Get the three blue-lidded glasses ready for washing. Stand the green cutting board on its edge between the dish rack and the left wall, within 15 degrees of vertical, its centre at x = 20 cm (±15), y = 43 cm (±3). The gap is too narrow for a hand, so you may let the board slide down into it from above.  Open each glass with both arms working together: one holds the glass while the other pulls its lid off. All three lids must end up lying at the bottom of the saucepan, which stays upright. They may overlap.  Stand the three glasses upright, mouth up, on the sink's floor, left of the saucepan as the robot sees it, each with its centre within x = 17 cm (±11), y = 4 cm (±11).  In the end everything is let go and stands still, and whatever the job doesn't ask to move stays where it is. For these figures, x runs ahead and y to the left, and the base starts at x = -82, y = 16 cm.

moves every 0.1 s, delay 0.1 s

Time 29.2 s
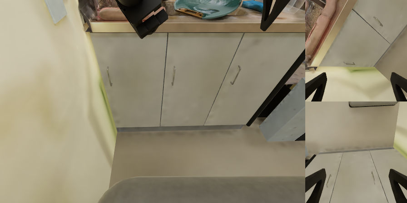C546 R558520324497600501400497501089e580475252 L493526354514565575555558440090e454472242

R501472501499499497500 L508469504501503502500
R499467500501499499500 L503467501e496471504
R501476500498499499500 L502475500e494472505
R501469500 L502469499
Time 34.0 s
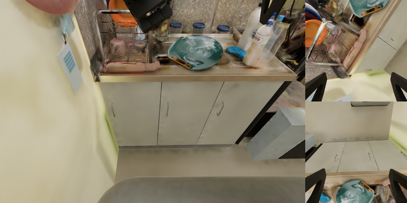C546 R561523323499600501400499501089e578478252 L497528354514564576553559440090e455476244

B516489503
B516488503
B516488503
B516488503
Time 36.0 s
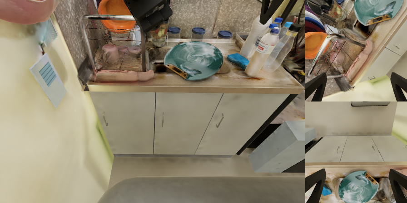C546 R564521320499600501400499503089e580476249 L501526352515564575553559439090e457474242

B516489503
B516489503
B515488503
B515488503
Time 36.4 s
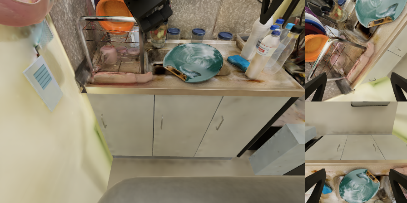C546 R559523321499600501400499502089e575477250 L496527353515564575553559439090e453476243

B515488503
B516489503
B516489503
B516489503
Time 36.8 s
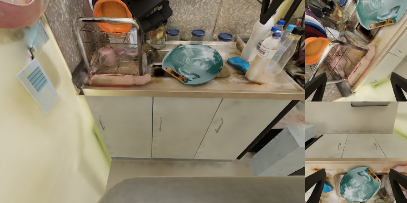C545 R561521324499600501400499501089e579476252 L498526354514564576554559440090e456474243

B516488503
B515488503
B515488503
B515488503
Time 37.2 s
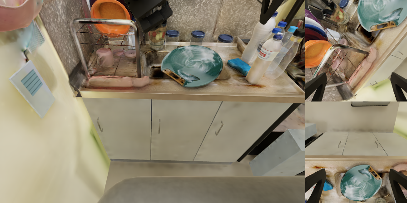C546 R560523323499600501400499502089e577477251 L497527354515564575553559439090e454476244

B516489503
B516489503
B516489503
B516488503
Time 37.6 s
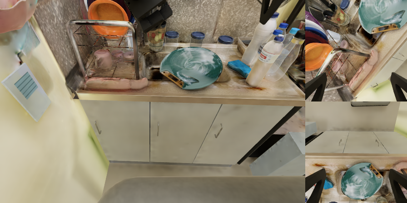C546 R562524323499600501400499502089e579478252 L499528354514564576553559440090e456477244

B516488503
B516488503
B515488503
B515489503
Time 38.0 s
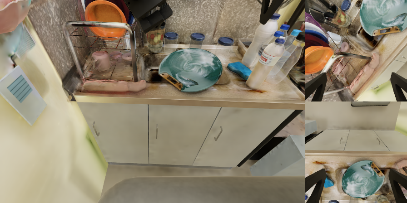C545 R560522321499600501400499502089e577476250 L497526353515564575553559439090e454475243

B515489503
B516489503
B516489504
B516488503
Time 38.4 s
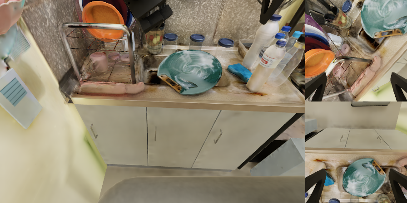C546 R558518322499600501400499501089e575473251 L494523353514564576554559440090e453471242

B516488503
B515488503
B515488503
B515489503
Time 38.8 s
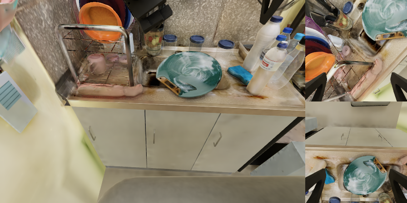C546 R560524323499600501400499501089e577478252 L497528354514564576553559440090e455476244

B516489503
B516489503
B516488503
B516488503
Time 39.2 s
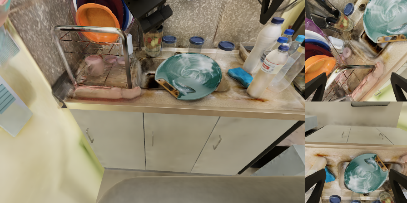C546 R560523323499600501400499501089e577477251 L496527353514564576554559440090e455476242

B516488503
B515488503
B515489503
B515489503
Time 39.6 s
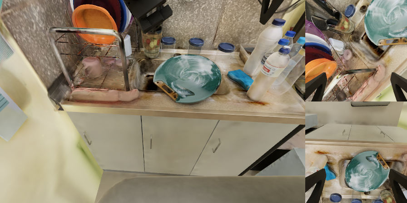C545 R560524323499600501400499502089e576478252 L497529354514564575553559440090e454477244

B516489503
B516488503
B516488503
B516488503
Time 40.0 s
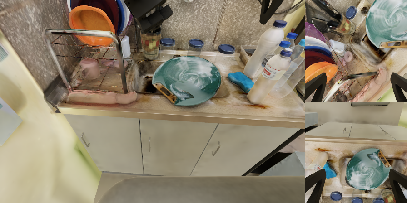C546 R560525325499600501400499501089e577479253 L497529355514564576553559440090e455477245

B515488503
B515489503
B515489503
B516489503
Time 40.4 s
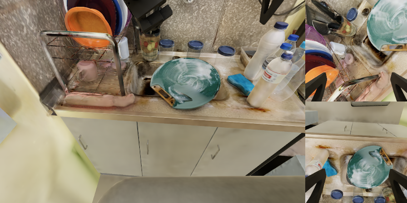C546 R562522320499600501400499501089e579476249 L499526351514564576554559440090e457474240

B516488503
B516488503
B516488503
B515488503
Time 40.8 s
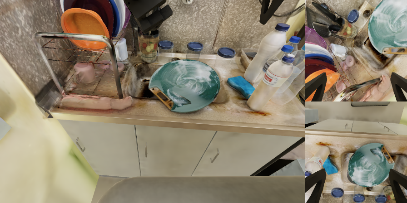C546 R559521321499600501400499501089e576475249 L495525351514564576554559440090e453474241

B515489503
B515489503
B516489503
B516488503
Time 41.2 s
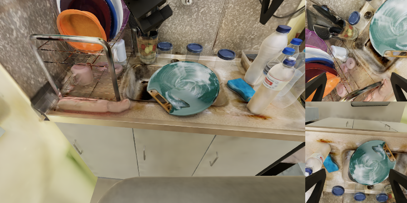C545 R561522323499600501400499502089e578477252 L498527354514564575553559440090e456475244

B516488503
B516488504
B515488504
B515488503
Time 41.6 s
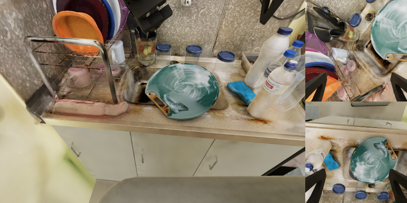C545 R561523323499600501400499501089e578478252 L497528353513564576554559440090e456476243

B515488503
B516489503
B516489503
B516489503
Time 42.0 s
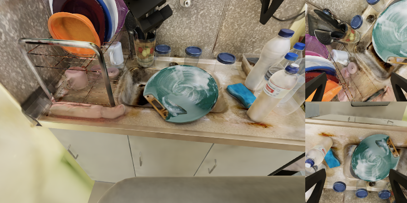C546 R562522322499600501400499503089e578477250 L499527353515564575552559439090e455475244

B516488503
B515488503
B515488503
B515488503
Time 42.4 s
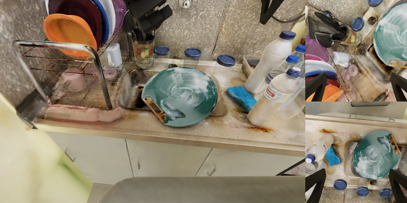C546 R557524321499600501400499502089e574478250 L494528352514564575553559440090e451477242

B516489503
B516489503
B516489503
B515488503
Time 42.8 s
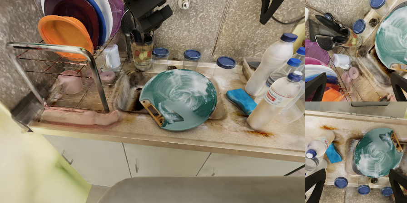C545 R560523324499600501400499501089e577478253 L496528355514564576554559440090e454476244

B515488503
B515488503
B516488503
B516489503
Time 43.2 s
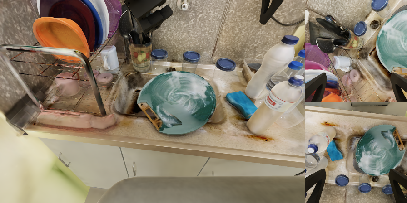C546 R561523323499600501400499501089e578477252 L497528353514564576554559440090e456476243

B516489503
B516489503
B515488503
B515488503
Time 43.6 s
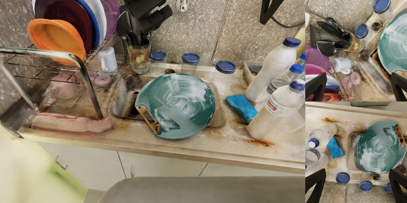C546 R559528322499600501400499503089e575483250 L496533353515564575553559439090e453481243

B515488503
B511491502
B507494501
B504497501
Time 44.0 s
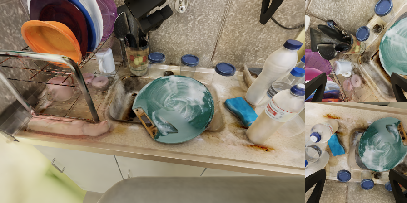C544 R560522323499600501400499501089e577476251 L496526353514564576554559440090e454475242

hold
hold
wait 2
R499500501500501501500e500499501
R495502502498503503500e501500503
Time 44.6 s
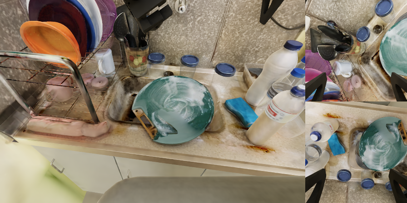C544 R560522322500600501400500501089e577476252 L496526353514564576554559440090e454475242

R488505504496506506500e501501506
R482509507494509509500e502501510
R477511509493511511500e503502512
R474514512491514512500e503503515
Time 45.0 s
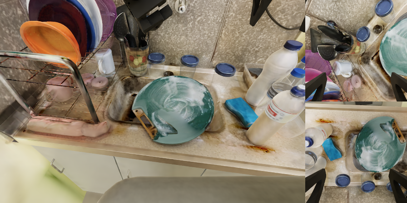C544 R554525325489599494401490514089e577477254 L496526353514564576554559440090e454475242

R472516516490516514500e504505517
R470518520489519515500e504506520
R470520523489521515500e505507520
R471523526489523514500e505508521
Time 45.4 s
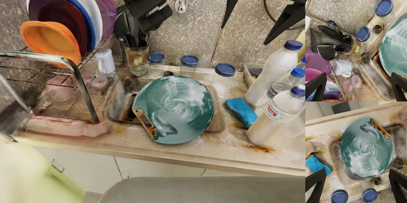C544 R543533333468594486413477542089e579480261 L496526353514564576554559440090e454475242

R473526529488524514500e505510522
R477529531488525512500e505511523
R480532532489526510500e505512522
R484534532490527509500e505512520
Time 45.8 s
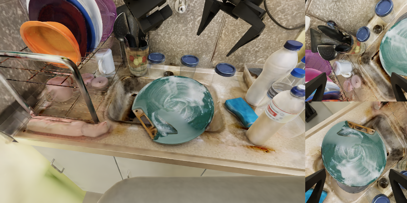C544 R535545345448585487439474575089e581484270 L496526353514564576554559440090e454475242

R489537530490527507500e505513520
R494540528490526504500e506514519
R498541524490524502500e505515519
R501542520491523501500e504514517
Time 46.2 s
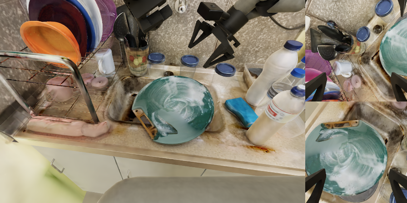C544 R533563358441581498477485596089e583490278 L496526353514564576554559440090e454475242

R504542516492522500500e504514515
R504539511492519498500e504513513
R505534508493516497500e503512512
R505529505495513497500e502510510
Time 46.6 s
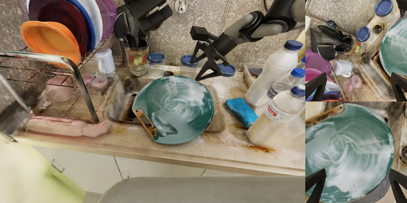C544 R536577362444583504500495600089e585495282 L496526353514564576554559440090e454475242

R505524503496511498500e502508507
R502517502497508498500e502506506
R500508501498505499500e501503503
R498501501e500500501
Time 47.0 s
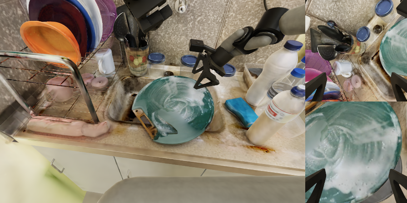C544 R538585363447585506511500599089e585498285 L496526353514564576554559440090e454475242

R499499502
R499499502
R499499502
R499498502
R499498501
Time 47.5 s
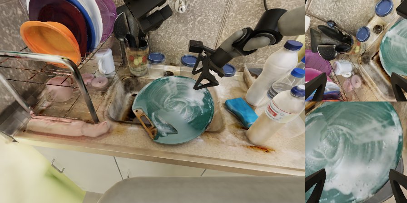C544 R538585363448585506512500599089e585498285 L496526353514564576554559440090e454475242

R499498501
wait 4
R499512498
R497523497501502500500
R498522495
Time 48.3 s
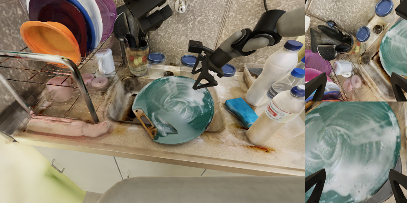C544 R537588364448585509515498599089e585499286 L496526353514564576554559440090e454475242

R499520494
R501516498
R501514499
R504513499
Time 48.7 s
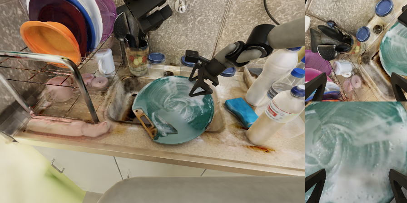C544 R536595362447584508515500599089e585502288 L496526353514564576554559440090e454475242

R504511499
R503510499
R504510499
R504508498
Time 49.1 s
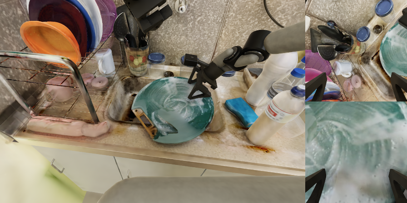C544 R536598363447584509515499599089e585504289 L496526353514564576554559440090e454475242

R504507498
R504507498
R503508498
R504509498
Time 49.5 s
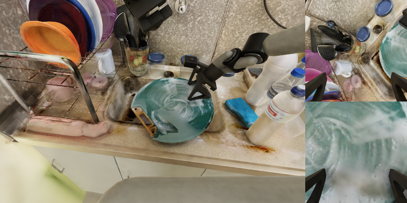C544 R536599363447584509515499599089e585505290 L496526353514564576554559440090e454475242

R503508498
R503506497
R503504497
R503503497
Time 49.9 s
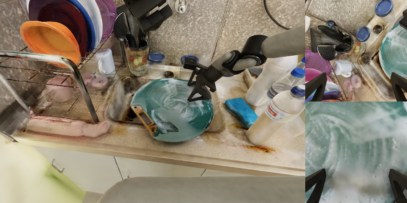C544 R536601363447584509515499599089e585505291 L496526353514564576554559440090e454475242

R504503498
R504503498
R503502498
R502501499
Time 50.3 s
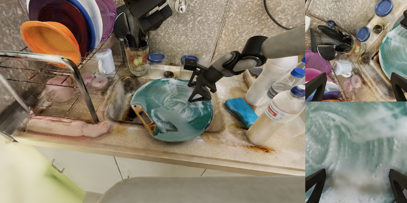C544 R537601362447585508514499599089e585505291 L496526353514564576554559440090e454475242

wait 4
L499500501e499500500
L498502502500501500500e497500502
L496504504501502501500e494501504
L495507505501503502500e491503506
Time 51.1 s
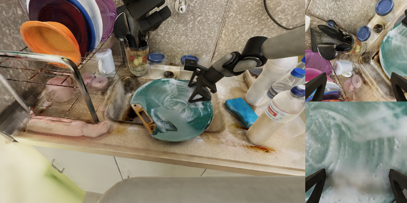C544 R537602362447585508514499599089e585506291 L494528354513564576551561440090e452475244

L494510506501503502500e490504508
L493512507501504502500e488505509
L492514508502505502500e485507511
L491516508502506502500e483509512
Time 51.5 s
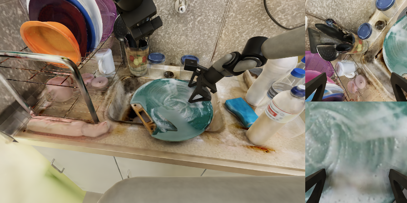C544 R537602362448585508514499599089e585506291 L491533357515563576544565438090e447478247

L490518508503506503500e482510512
L490520509503506503500e482512513
L491522508503507503500e481513513
L490524506503507503500e480515512
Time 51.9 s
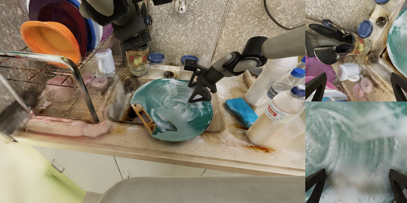C544 R537602362448585508514499599089e585506291 L487542360519561577534570437090e440483252

L490525504504507503500e479517510
L492525503504508503500e479518510
L492526502504509503500e480519508
L492527500504509503500e480519506
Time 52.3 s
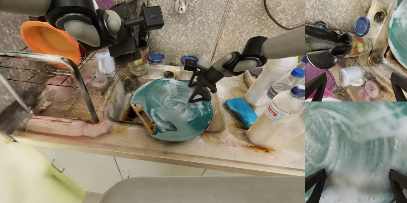C544 R537602362448585508514499599089e585506291 L484551361524558578522575438090e433489255

L492528497504508504500e481520504
L494527494505509504500e482520503
L495527491505509503500e483520500
L495527490504509503500e484520499
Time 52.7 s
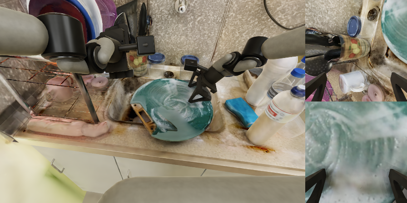C544 R537602362448585508514499599089e585506291 L481562359530554579508581442090e426497257

L497526488504509503500e485519498
L497525485504509504500e487517496
L498525483504509504500e488516495
L499522483504509503500e489515494
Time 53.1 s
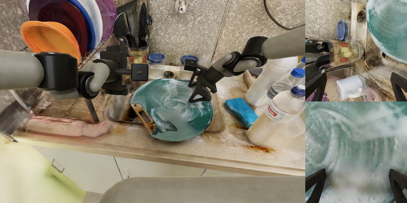C544 R537602362448585508514499599089e585506291 L481573354538551577494584447090e420505256

L499522481504509503500e490514494
L499522480503509504500e492512493
L500520480503508504500e493510493
L501518480503508504500e494509493
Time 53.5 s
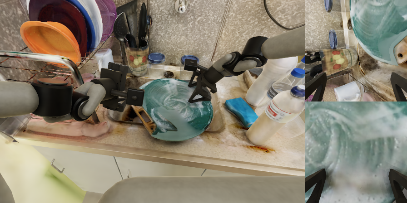C544 R537602362448585508514499599089e585506291 L481582345545550574480587454090e417511253

L502517480502508503500e495507493
L501515481502507503500e496506494
L501512482502506503500e496504494
L502510484501506502500e497503495
